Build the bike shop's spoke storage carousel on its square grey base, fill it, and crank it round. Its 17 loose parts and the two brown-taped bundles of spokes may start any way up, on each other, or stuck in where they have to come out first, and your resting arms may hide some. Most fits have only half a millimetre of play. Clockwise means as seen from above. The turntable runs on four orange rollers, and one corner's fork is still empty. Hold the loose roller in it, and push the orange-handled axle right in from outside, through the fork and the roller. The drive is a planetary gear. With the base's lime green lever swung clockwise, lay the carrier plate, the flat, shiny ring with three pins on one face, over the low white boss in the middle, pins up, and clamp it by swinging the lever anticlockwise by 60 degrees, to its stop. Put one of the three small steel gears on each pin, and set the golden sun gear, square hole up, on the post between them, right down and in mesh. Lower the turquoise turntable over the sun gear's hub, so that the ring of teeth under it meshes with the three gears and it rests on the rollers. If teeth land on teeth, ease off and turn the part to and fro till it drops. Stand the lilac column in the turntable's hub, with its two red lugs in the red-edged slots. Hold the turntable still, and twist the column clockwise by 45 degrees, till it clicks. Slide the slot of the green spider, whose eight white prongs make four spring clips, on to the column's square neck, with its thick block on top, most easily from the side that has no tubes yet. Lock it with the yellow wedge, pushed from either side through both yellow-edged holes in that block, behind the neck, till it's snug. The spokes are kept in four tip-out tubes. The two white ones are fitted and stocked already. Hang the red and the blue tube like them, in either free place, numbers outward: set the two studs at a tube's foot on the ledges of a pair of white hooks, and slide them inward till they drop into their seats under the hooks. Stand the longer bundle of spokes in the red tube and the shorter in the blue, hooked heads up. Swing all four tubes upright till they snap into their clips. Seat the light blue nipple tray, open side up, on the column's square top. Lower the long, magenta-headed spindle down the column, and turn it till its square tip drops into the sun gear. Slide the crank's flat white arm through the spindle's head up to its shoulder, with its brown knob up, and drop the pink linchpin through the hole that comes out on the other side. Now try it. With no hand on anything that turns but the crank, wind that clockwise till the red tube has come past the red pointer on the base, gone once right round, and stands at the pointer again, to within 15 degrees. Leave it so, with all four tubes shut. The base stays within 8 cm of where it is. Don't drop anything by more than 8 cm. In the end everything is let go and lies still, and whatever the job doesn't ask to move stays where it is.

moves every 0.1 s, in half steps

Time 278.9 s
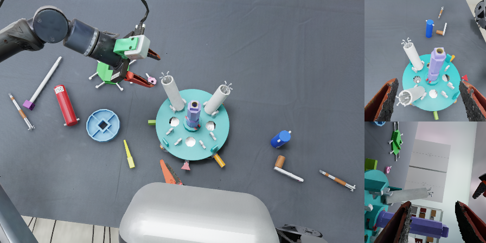C575 R490711281455508589483401500041 L486676328579559484481499402059

R496500498507498495500
R498502498507498495500
R498502496505498495500
R500504498
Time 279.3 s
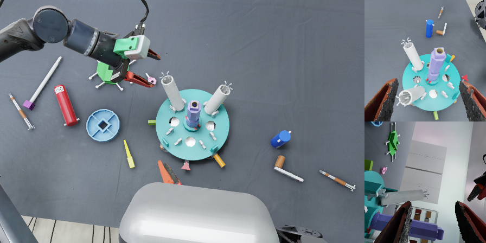C575 R489710281453505588482402496041 L486676328579559484481499402059

R500504498
R502504498
hold
hold
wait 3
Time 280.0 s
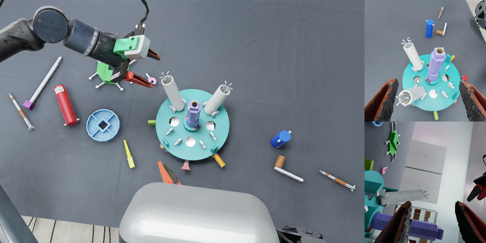C575 R489710281453505588481402496041 L486676328579559484481499402059

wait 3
L500504500498498500500
L497512506497494504500
L494526515491490509500
L489540524488486514500
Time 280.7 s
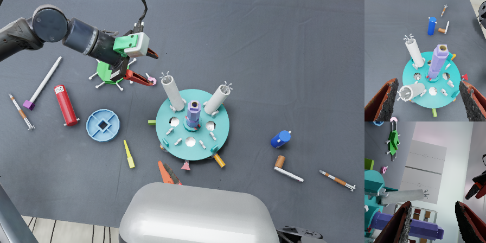C575 R489711281453505588481402496041 L484678330578561486486495401059

L486556530484482518500
L484568532481478523500
L480576535477472527500
L474582537475468529500
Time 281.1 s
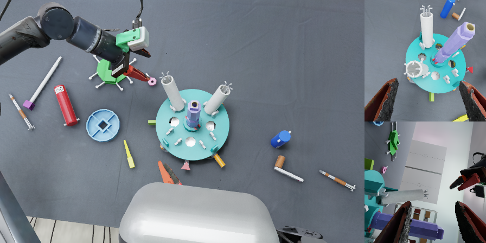C575 R489711281453505588481402496041 L479690337569572490507479402059

L471588540476464531500
L465594541476460533500
L462598539476458535500
L456598538476454535500
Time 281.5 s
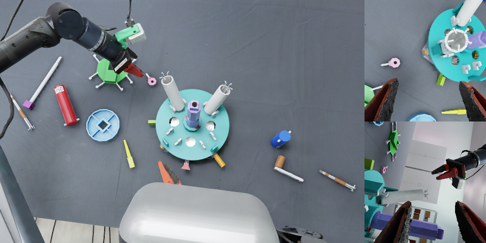C575 R489711281453505588481402496041 L471708346553585495542469415059

L454596534478452535500
L451594530480450535500
L449592524482450534500
L448586520486452534500
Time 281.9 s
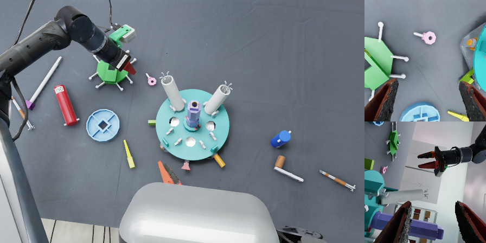C575 R489711281453505588481402496041 L460723352534594499574472438059

L450580516488452532500
L451572514489454529500
L455564510493458527500
L460554505495464525500
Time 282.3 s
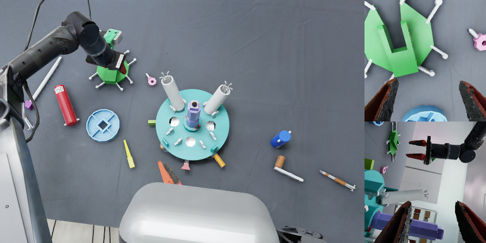C575 R489711281453505588481402496041 L449736356514599500594487469059

L466546502497470523500
L472538501498474518500
L482528500499482512500
L490518499499490508500
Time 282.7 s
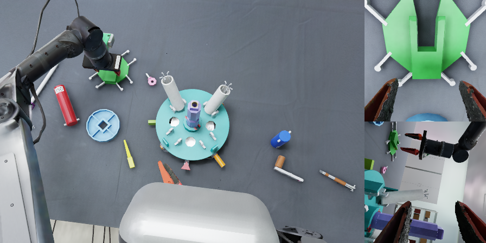C575 R489711281453505588481402496041 L442743357501600501599499488059

L498510498
L504506500
L504504498
L502504498
L502504498
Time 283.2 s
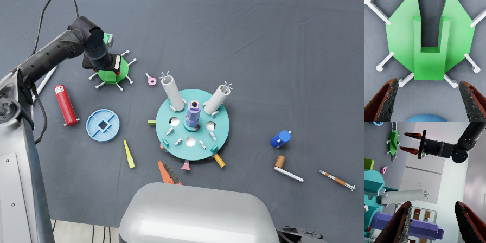C575 R489711281453505588481402496041 L442744357500600500599500490059

L502504498
L504502498
L502500500
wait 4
L500508500
L500514500
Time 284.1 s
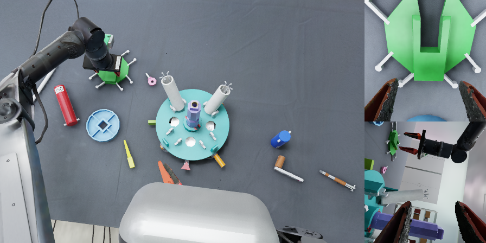C575 R489711281453505588481402496041 L442745357499600500599501490059

L502518498
L500518500
L500516502
L498514502
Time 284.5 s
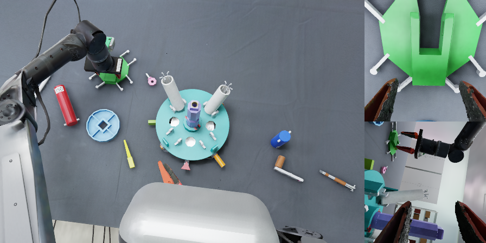C575 R489711281453505588481402496041 L442747356499600500599501490059

L500514500
L500514500
L500512502
L498512502
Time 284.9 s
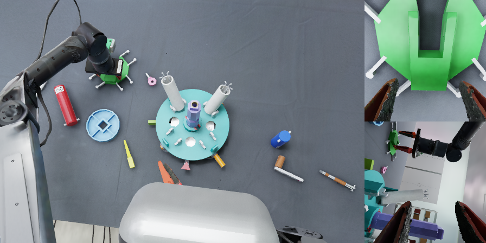C575 R489711281453505588481402496041 L442749356499600499599501490059

L498510502
L498512500
L500512500
L500512502
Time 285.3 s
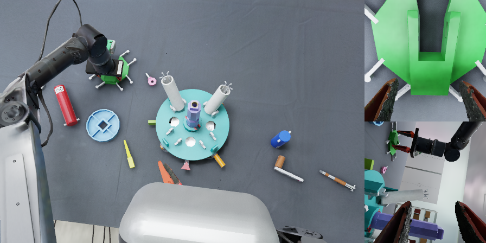C575 R489711281453505588481402496041 L442752356499600500599501490059

L500512502
L500512502
L500510500
L500504500
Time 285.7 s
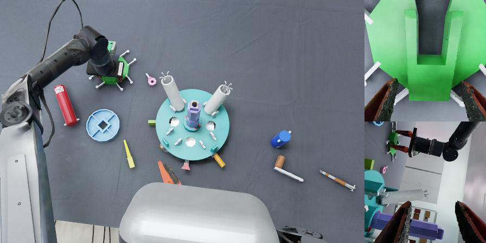C575 R489711281453505588481402496041 L442753356499600499599501490059

L498502502
hold
hold
L500500502500500498465
L498500502500500498465
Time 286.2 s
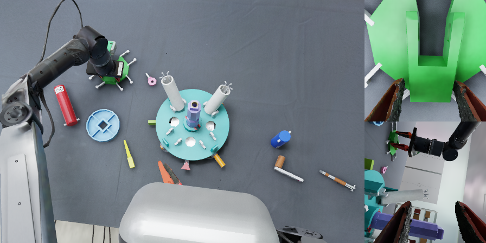C575 R489711281453505588481402496041 L442753356499600500599501490047

L500500502500500500477
L500500500500500500487
L502500500500500500487
L502500500500500500487
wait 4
L502488498
L502476498
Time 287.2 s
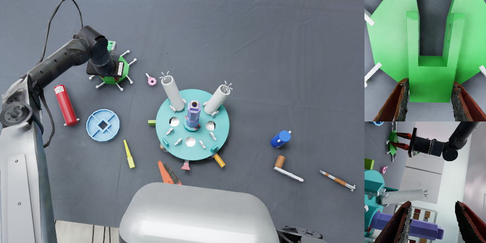C575 R489711281453505588481402496041 L443753356499600499599501489038

L500468498
L492460503
L489456505
L492460501
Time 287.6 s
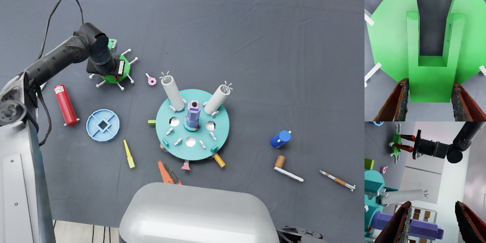C575 R489711281453505588481402496041 L444748355499600499599501489038

L497462494
L499464492
L497462492
L497462492
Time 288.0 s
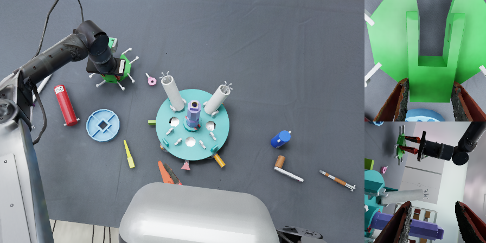C575 R489711281453505588481402496041 L445743353499600499599501489038

L497462492
L497462492
L497466492502500498490
L497466492
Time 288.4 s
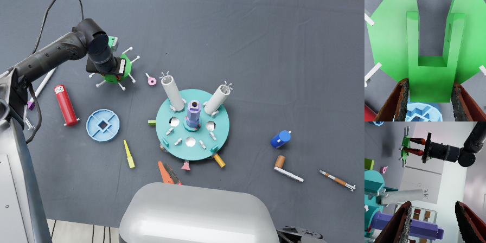C575 R489711281453505588481402496041 L447737351500600500599500488038

L497466490
L497464490
L499462490
L499462490
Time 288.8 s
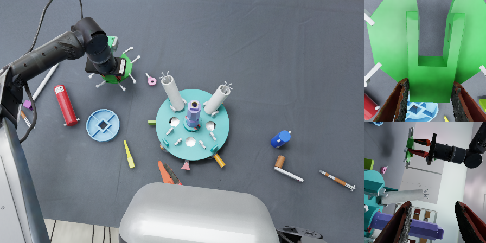C575 R489711281453505588481402496041 L448732348500600500599500489038

L499464490
L499464490
L499466490
L499464490
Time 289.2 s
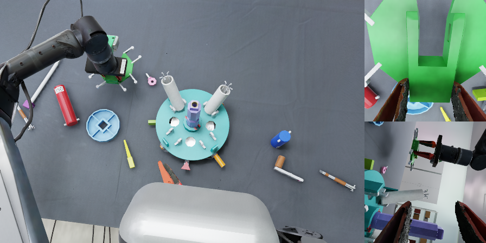C575 R489711281453505588481402496041 L449727346500600500599499489038

L499464490
L499464490
L499464490
L501464490
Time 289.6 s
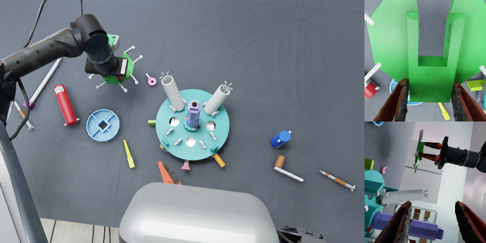C575 R489711281453505588481402496041 L451723344501600500599499489038

L501464490502498498490
L501464490
L497466490
L497466490
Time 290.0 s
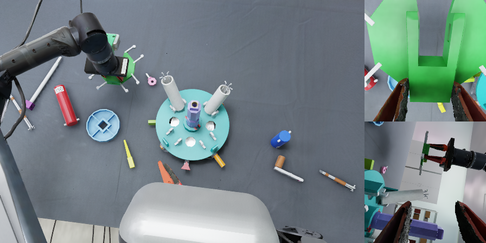C575 R489711281453505588481402496041 L453717341502600500599498489038

L499466490
L501464490
L501464488
L501464488
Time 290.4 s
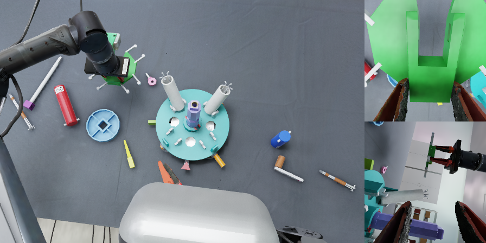C575 R489711281453505588481402496041 L454712339502600500599498489038

L501466488
L501466490
L499466490
L499466490
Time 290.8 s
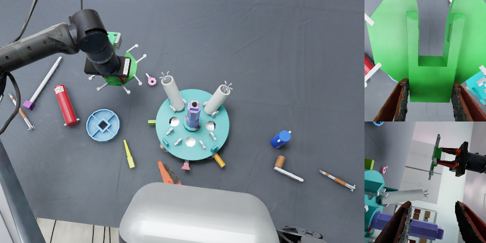C575 R489711281453505588481402496041 L456707337502600500599498489038

L499466488
L501466488
L501464488
L501464490502500498490
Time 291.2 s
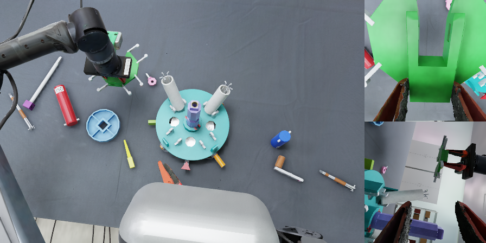C575 R489711281453505588481402496041 L457701334502600500599498489038

L501466490
L499466490
L501466490
L501466488
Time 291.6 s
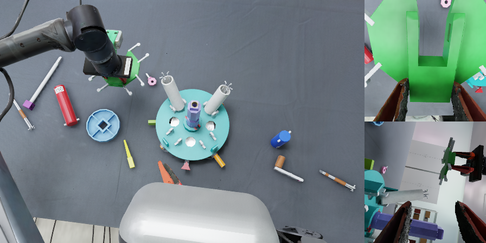C575 R489711281453505588481402496041 L459697332503600500599497489038

L501466488
L501466488
L501466488
L503466488
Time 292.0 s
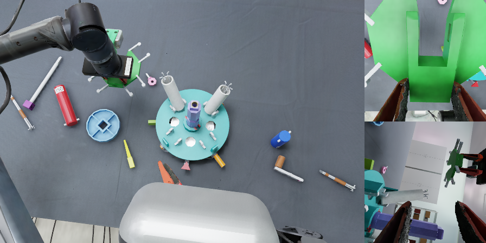C575 R489711281453505588481402496041 L460691329503600500599497489038

L503466488
L503468490
L503470490
L501478492
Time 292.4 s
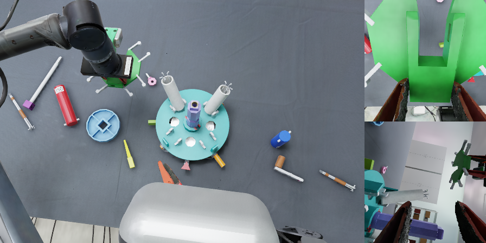C575 R489711281453505588481402496041 L461686327503600500599497490038

L503480492
L503480492
L503478492
L501478492
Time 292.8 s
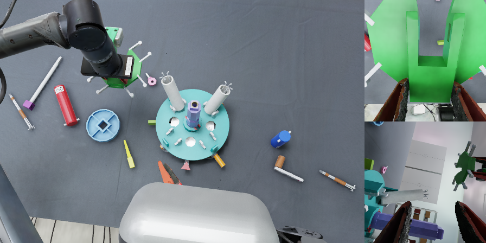C575 R489711281453505588481402496041 L462684326503600500599497490038

L501480492
L501482494
L501484494
L501486494
